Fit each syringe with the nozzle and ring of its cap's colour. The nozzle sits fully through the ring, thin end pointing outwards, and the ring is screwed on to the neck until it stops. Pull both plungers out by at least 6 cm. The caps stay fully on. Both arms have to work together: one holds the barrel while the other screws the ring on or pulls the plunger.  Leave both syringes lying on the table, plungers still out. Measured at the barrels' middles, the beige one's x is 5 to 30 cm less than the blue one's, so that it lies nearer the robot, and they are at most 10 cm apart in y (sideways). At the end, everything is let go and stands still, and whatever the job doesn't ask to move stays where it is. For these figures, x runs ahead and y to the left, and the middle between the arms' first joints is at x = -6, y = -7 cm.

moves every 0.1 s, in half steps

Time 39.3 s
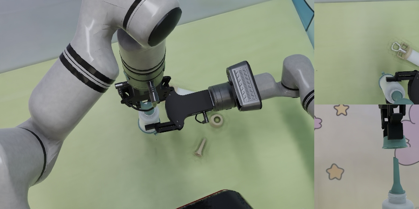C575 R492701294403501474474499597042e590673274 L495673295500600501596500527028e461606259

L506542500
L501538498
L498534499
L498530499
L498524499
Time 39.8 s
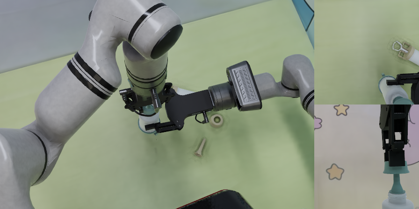C575 R492701294403501474474499597042e590673274 L496681295500600501596500527028e460611259

L498522499
L498518499
L498516499
L498516499
L500516500
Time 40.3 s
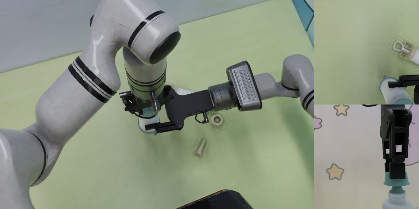C575 R492701294403501474474499597042e590673274 L496684295500600501596500527028e459613260

L500512500
L498512499
L498514499
L499510497
L501506498
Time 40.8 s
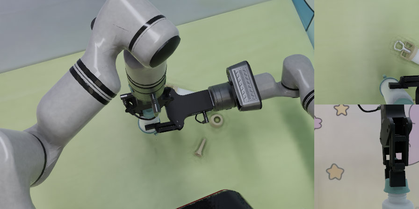C575 R492701294403501474474499597042e590673274 L496686295500600501596500527028e459615260

hold
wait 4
L498504499498516499490
L500510500500532500490
L500514500500536500490
L500514500500538500490
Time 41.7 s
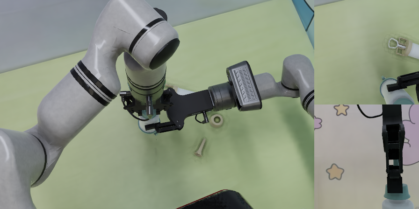C575 R492701294403501474474499597042e590673274 L495689295500600500600500505028e458616260

L500512500500568500490
L502508501500598500490
R500496500 L503504499500606500490
R500496500 L503502499500606500490
L503502499498608499490
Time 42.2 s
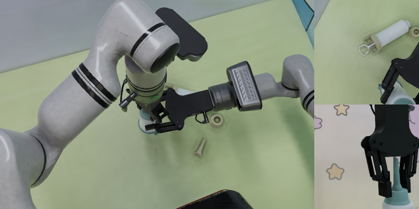C575 R492701294403501474474499597042e590673274 L495690295499600500564501423028e458617260

L504504500498608499490e502516501
L505508498499606497490e500520500
L504508495498606499490
L506504496498606499490
R499494502 L506502496498608499490
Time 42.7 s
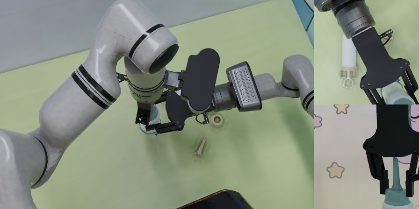C575 R492702294403501474474499597042e590673274 L495691295499600501468500405028e458618260

R499494502 L504500495498608499490
R499494502 L500500500500500500490
L500500500500500500490
L500500500500530500490
L501498498500512500490
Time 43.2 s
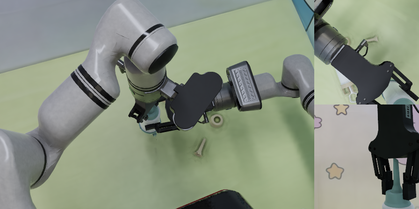C575 R492701294403501474474499597042e590672274 L495691296500600501442501419028e458618260

hold
hold
hold
L501500498498502499520
L501500498498502499520
L501482498500500500518
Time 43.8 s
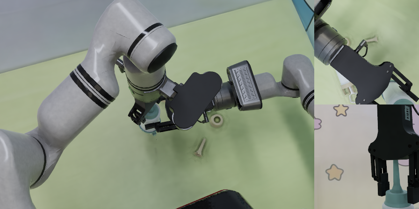C575 R492700295403500474474499597042e590673274 L495691296500600501441501419045e458617260

R501504498 L501464498500500500505
R501506498497500497490 L500442500
R501506498493502495490 L499428497
R502506501495502496490 L499430497
R504504506481506493490 L497460490500516494500
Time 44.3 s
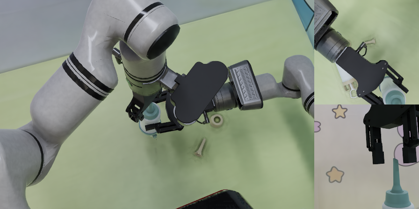C575 R492699294403500475475505597042e591673273 L495677294501600501439501421048e458611259

R505498509465508491490 L497484481498532488500
R508494512462510493490 L491498475497536486500
R508494512463512496490 L492502476500536485500
R507494509462512498490 L492504477500536483500
R507494509460510499490 L492502477500534483500
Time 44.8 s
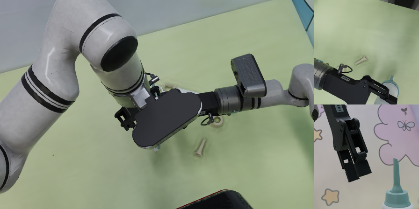C575 R494696295402495482482539590042e595674268 L494677288513599498417509445048e448614257

R507494509461510502490 L492502477502534484500
R505492509463510502490 L494504476504536484500
R505494509462510504490 L494504478505534483500
R505492509460510508490 L494504478505534483500
R505494509460510510490 L492504477505534483500
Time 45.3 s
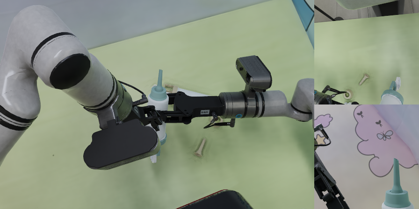C575 R496693297401486493486567573042e596676263 L493678282525597495406523476048e438620252

R507492505461508511490 L492502476507534481500
R507490503461508512490 L492502476507534481500
R507488503462508515490 L492504476509534482500
R507490503464506516490 L494506476509532482500
R506488502463504518490 L496506477509532482500
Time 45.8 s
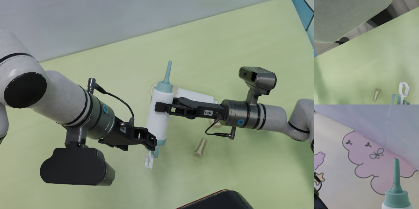C575 R498690299404474506480585548042e594679256 L491680275538592492408539509048e430628246

R506488502462504519490 L499510480512532481500
R506488500464504520490 L499512480512532481500
R507488503464504520490 L503518482507518488500
R507488503465504523490 L508522484502504494500
R506490502470504521490 L510520491
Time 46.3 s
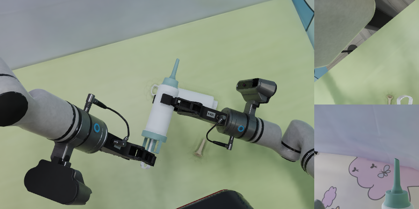C575 R500687300410461520465591522042e590681251 L492684270545589490416546527048e426635241

R503492499476502518490 L509518495
R501496498487500510490 L507516498
Re507498505 L507514498
Re512496507 L504508500
R501504503 L504508501
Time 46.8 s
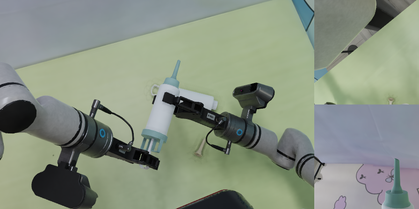C575 R501685300413456524458590515042e589682251 L493687269546588490416547527048e426637241

R499506502 L506510502
R497506501 L504508501
R497506501 L504508501
R497504501 L504510500
Re512496507 L504508500
